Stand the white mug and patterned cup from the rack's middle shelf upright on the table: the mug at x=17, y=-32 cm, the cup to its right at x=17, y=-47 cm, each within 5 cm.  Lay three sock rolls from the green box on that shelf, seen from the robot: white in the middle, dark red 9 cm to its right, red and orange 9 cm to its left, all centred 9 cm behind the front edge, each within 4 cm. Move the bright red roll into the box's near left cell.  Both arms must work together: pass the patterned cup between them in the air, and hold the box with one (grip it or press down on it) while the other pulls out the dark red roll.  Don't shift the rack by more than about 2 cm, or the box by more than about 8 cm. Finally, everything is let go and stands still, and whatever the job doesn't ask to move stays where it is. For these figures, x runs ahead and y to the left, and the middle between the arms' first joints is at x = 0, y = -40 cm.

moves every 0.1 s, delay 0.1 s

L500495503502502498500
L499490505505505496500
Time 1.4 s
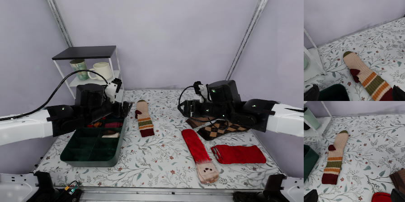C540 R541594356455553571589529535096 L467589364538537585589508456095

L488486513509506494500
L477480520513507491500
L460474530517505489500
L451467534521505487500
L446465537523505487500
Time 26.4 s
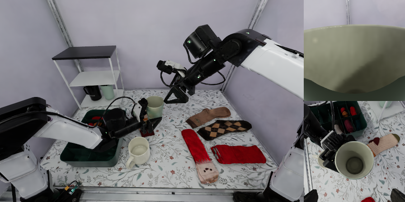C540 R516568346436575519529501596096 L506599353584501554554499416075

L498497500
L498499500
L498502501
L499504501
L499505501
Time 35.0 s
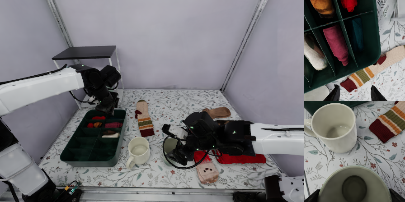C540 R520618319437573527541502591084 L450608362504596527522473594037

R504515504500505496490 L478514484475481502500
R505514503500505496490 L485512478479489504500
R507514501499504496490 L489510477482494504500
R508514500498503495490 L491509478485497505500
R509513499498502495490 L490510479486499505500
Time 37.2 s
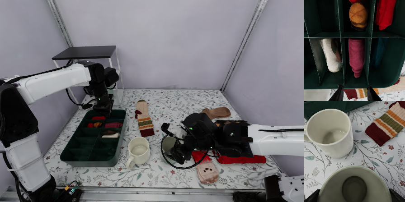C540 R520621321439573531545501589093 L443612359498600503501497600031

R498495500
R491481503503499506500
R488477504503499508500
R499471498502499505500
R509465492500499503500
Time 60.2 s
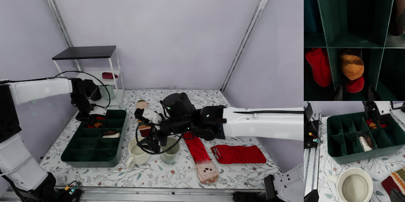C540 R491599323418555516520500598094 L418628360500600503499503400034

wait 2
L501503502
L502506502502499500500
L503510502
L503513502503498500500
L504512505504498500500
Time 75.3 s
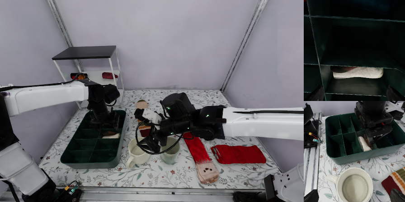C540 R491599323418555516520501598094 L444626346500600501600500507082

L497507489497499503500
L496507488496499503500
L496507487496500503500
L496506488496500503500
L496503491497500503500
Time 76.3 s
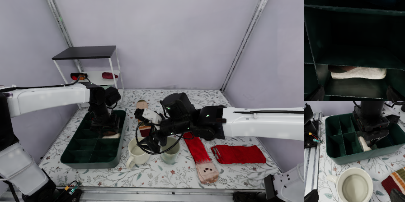C540 R491599323418555516520501598094 L444628344499600499600501508082

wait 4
L502501502
L504502502
L503502502
L503502502
L502504503
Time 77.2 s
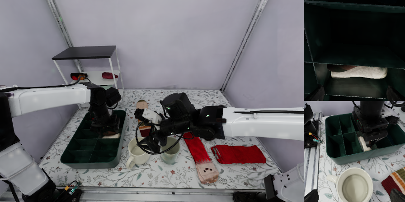C540 R491599323418555516520501598094 L445628343498600498600502508082

L501507503
L500510503
L498512503
L498513504
L497512506
L499514506
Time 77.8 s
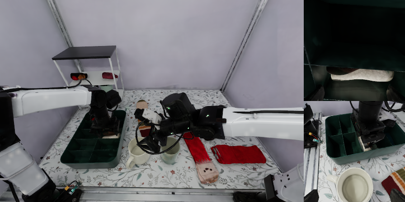C540 R491599323418555516520501598094 L444631342497600496600503508082

L501515507
L503517506502500499495
L504517506502500499495
L504513506
L503508506
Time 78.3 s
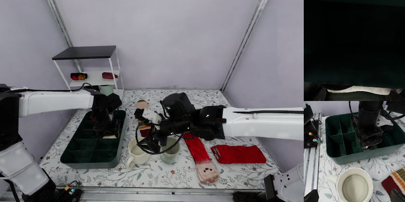C540 R491599323418555516520501598094 L444636342498600497600502508078

L501505506
L501504505
L501503505
L501503505
L500503504
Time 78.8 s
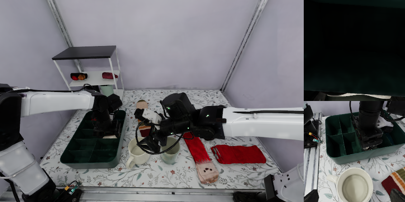C540 R491599323418555516520501598094 L444637342498600497600502508078

L500502504
L500501503
hold
hold
hold
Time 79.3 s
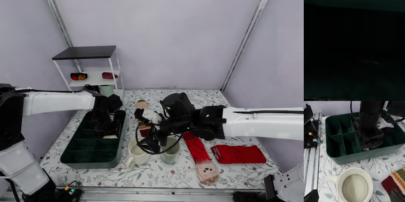C540 R491599323418555516520501598094 L445638343498600498600502508078

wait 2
L500501500500500500495
L500503500500500500495
L500503500500500500494
L500503499500500500494
L500502499500500500494
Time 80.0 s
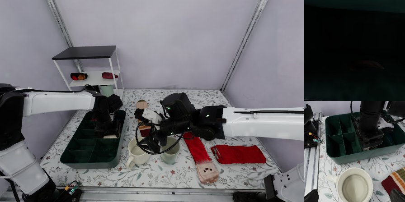C540 R491599323418555516520501598094 L445638343498600498600502508072

L500502499500500500494
L499492498499500500495
L497483496498500501495
L496473494497500502507
L497464493497500502500
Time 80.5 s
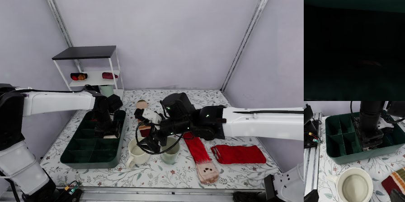C540 R491599323418555516520501598094 L444637343498600498600502508071

L496453492497500501500
L494447490497500502500
L495436496500500501500
L498429502504501500500
L495426519516503499500
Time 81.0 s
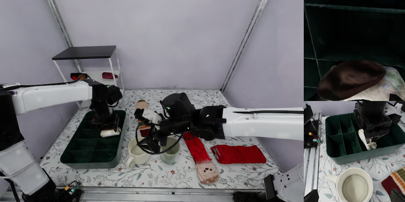C540 R491599323418555516520501598094 L445621344496600495600505508071

L492428535527505498500
L478433545539505499500
L465435552548505500500
L456438558555504501500
L453440560558503502500
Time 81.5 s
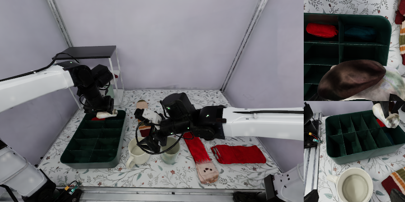C540 R491599323418555516520501598094 L440603357499596529600500505071

L457441564559503502500
L462440567560502502500
L463443566557501502500
L463444562556500503500
L464454554548499503500
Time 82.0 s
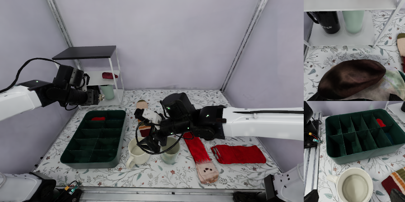C540 R491599323418555516520501598094 L421594375496565576600500505071

L466462545542499504500
L478462535534501502500
L488464528528503502500
L499466520521504501500
L503470512516505501500
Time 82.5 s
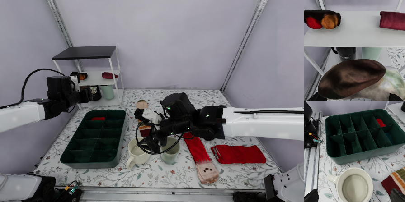C540 R491599323418555516520501598094 L408592387489538592599502511071

L505473507512504500500
L504477505509504500500
L503481504508503500500
L503481504507503500500
L503483503507503500500
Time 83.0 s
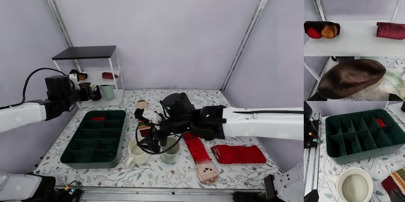C540 R491599323418555516520501598094 L409589389491532594600501509071

L502486502505502500500
L501490501504501500500
L500493500
L500495499
L499497499
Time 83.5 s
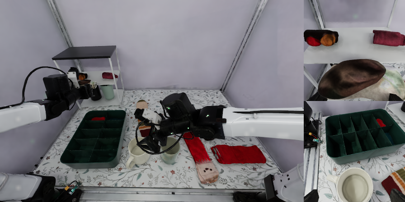C540 R491599323418555516520501598094 L409586390493527596600501507071

L499498499
L499498499
hold
hold
hold
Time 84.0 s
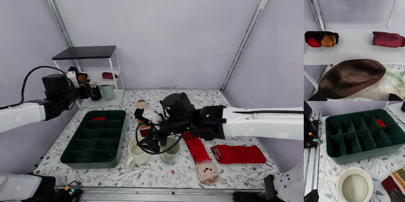C540 R491599323418555516520501598094 L409585390493526596600501507071

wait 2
L499502513
L498502526
L497504538
L498506546
L499506544
L500503541
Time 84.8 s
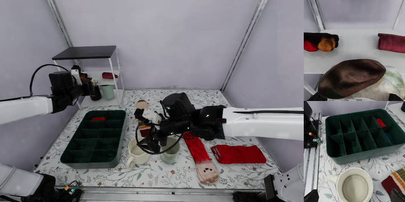C540 R491599323418555516520501598094 L407588399491528595600501509071

L500500539
L501499538
L501499536
L501501534
L501502532501501500500
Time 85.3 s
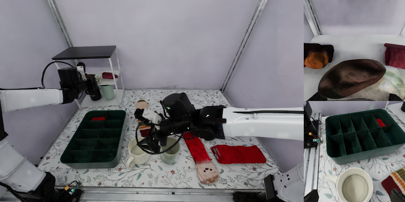C540 R491599323418555516520501598094 L406589413491528596600501509071

L501502531
L501502532
L500503531
L500505523
L501507513
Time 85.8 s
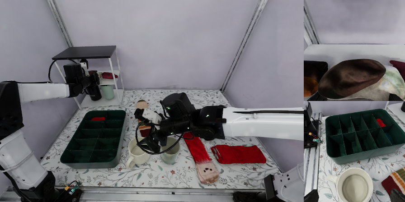C540 R491599323418555516520501598094 L406588425491525596600500509071

L502508506498501500516
L503507505498501500516
L503507505498501500512
L503507505
L503508504
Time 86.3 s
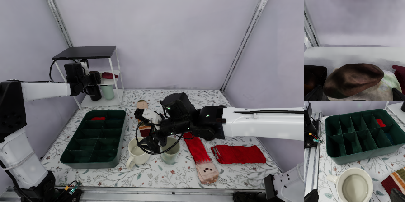C540 R491599323418555516520501598094 L405588425491525596600500509086

L502510502
L502508501
L502504500
L501501499
hold
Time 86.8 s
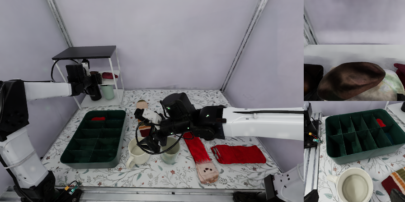C540 R491599323418555516520501598094 L406590426491527596600500509086

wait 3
L501498488
L502497476
L502499460499500501500
L502494448499499501500
L505497435494502506500
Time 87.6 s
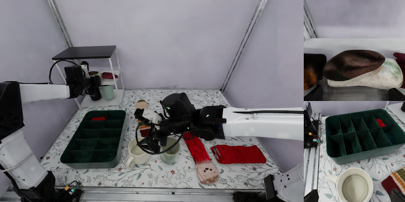C540 R491599323418555516520501598094 L405592418491530595600501509086

L509500428490504510500
L509511426481510519494
L507521430474514527494
L506532438467520535486
L507544442460526541489
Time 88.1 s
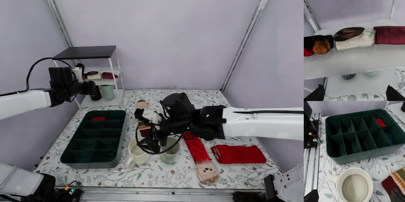C540 R491599323418555516520501598094 L409588395495542590598521496077

L510547446457533542484
L511539449458538541490
L511540452459543538485
L511547453457546536490
L511552456457548532484
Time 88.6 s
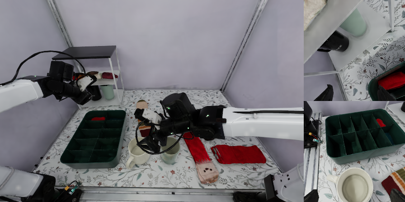C540 R491599323418555516520501598094 L412599381499576564568548444053

L510551458457550528490
L510546468463547522484
L510542477467543517490
L508544486473534512492
L507546492478526508500
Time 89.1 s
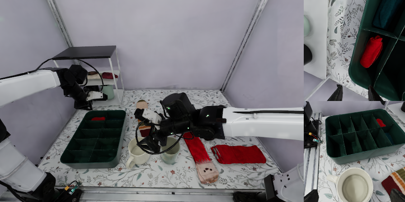C540 R491599323418555516520501598094 L416615375500596528517528405033

L504541490484516505500
L503534488489510503500
L502519488493505501500
L502514488495503500500
L502512488495502500500
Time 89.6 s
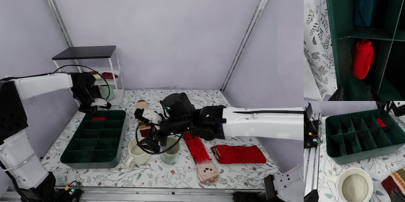C540 R491599323418555516520501598094 L416624376499598519504519402032

L502512488495502500500
L502511488494501500500
L502511487494501500500
L502510488495501500500
L501508490495501500500
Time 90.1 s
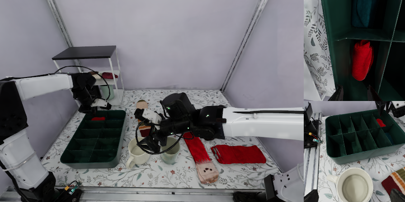C540 R491599323418555516520501598094 L416625375499598518503518402032

L500504493497500500500
L500501497
hold
hold
hold
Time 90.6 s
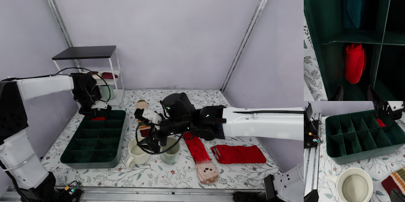C540 R491599323418555516520501598094 L417627373499599514502514401032

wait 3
L503501503497500500500
L506502506495501500500
L506505507495501500500
L505506507
L502506505
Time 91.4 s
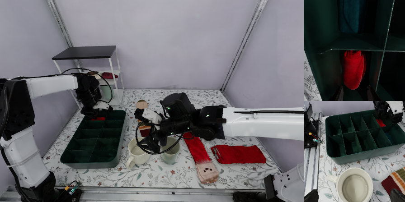C540 R491599323418555516520501598094 L418630373499600509501509400032

L501506506
L501510506
L501515505
L500517505502499500494
L500517506502499499494
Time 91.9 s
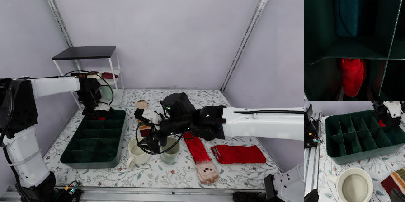C540 R491599323418555516520501598094 L418633373498600507501507400031

L501511507503499499500
L501507507
L500505506
L500504505
L500504504
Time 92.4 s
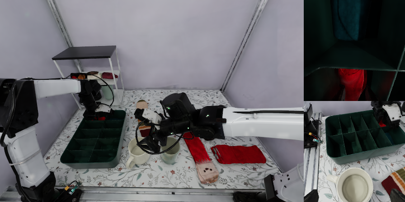C540 R491599323418555516520501598094 L418635374499600508501508400027

L500504503
L500504503
L500503502
L499503501
L499502500
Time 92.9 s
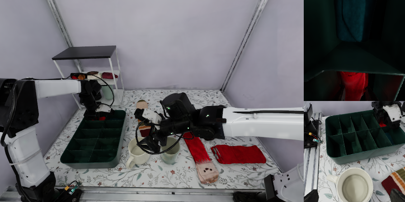C540 R491599323418555516520501598094 L418636375499600510501510400027

hold
hold
L500501497
L500500496
L500499497
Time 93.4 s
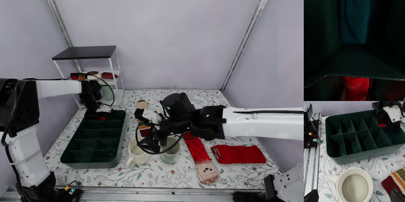C540 R491599323418555516520501598094 L419637375499599510501510401027

L499498498
L499497499
L499498500
L500499500500501501495
L500501500500501501495
L500500501500500501494
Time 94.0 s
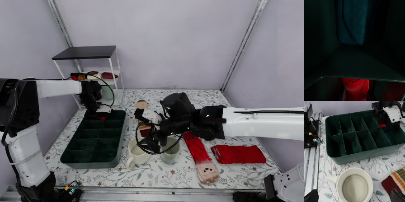C540 R491599323418555516520501598094 L419637375500600510501510400024

L499500501501500501494
L499501501500500501494
L498500501501500501494
L498491498500500501495
L498482495499500501495
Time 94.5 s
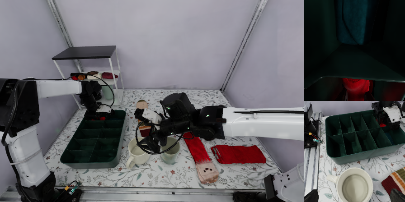C540 R491599323418555516520501598094 L419637375500600510501510400020

L498473493498500501507
L498465492
L498455494500500501500
L499449494
L500438498504500500500
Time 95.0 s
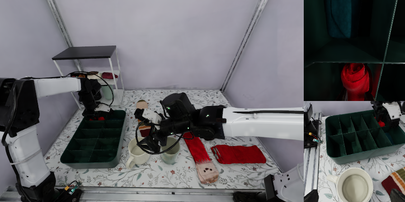C540 R491599323418555516520501598094 L418633371498600503501503400020

L501431500507500499500
L501436488507500499500
L501446471505499499500
L500463442501499499500
L500477424498500499500
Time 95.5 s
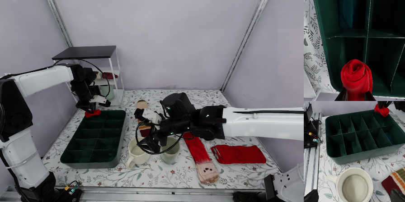C540 R491599323418555516520501598094 L418615366499600506503506400020

L500488412495500500500
L500490413495499499500
L501492418497499499500
L501494420497499499500
L502498431499500498500
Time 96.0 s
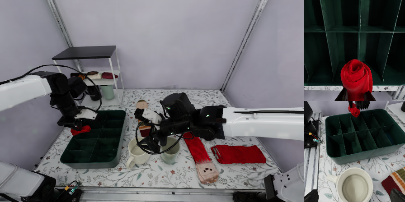C540 R491599323418555516520501598094 L417613332498600498502498400020

L503502441501501498500
L502513460500500498500
L501521475499499499500
L500517489
L502509499
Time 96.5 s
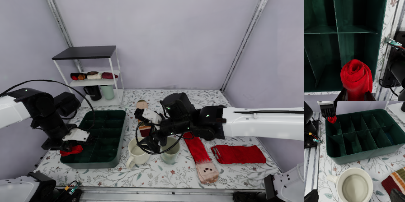C540 R491599323418555516520501598094 L417617315497600494501494400020

L505499506504500498500
L505497507504501498500
L504497505504501498500
L504497505504501498500
L503497504503501498500
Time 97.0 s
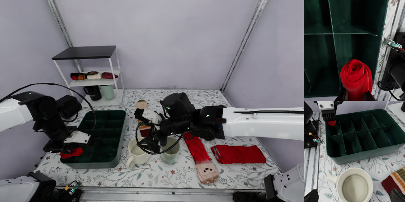C540 R491599323418555516520501598094 L417619315497600495502495400020

L503497503503501498500
L502497502
L501498502
hold
hold
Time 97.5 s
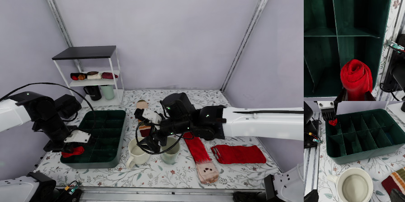C540 R491599323418555516520501598094 L418619315499600497501497400020

hold
L500504500500499500500
L501508500
L501513499
L501517498500498500500
L500521498
L500523499
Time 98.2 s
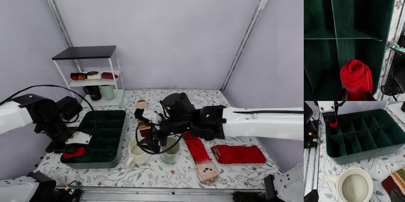C540 R491599323418555516520501598094 L418621315499600497501497400020

L500525499
L500525500
L501525500
L501525501
L500526499
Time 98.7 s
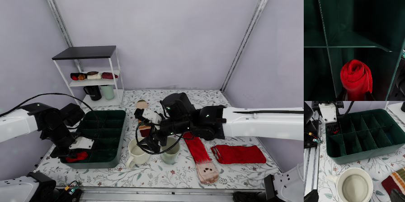C540 R491599323418555516520501598094 L418630315499600498502498400020

L499526498499499501500
L499520498
L500513499
L500508499
L499506497
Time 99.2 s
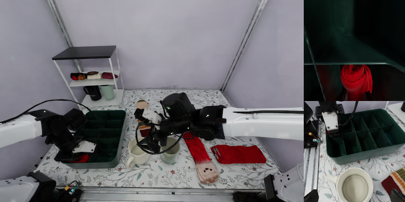C540 R491599323418555516520501598094 L418635315500600498502498400019

L498506496497499501500
L497506495497499501500
L497505496497499501500
L498503497
L499501499
